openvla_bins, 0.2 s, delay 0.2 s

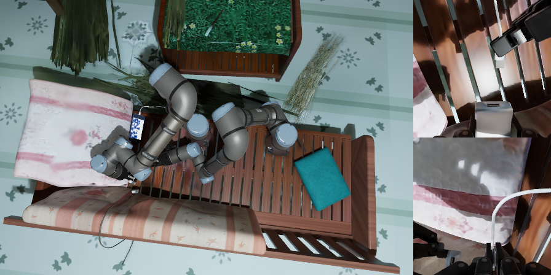R -338 161 1652, -90 33 28, 35 15 93, 7. L -397 219 1596, 27 35 90, 89 28 -37, 38. Camera 1750, 0 -25 -97

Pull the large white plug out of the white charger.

136 139 128 135 138 120 0 128 128 128 128 128 128 0
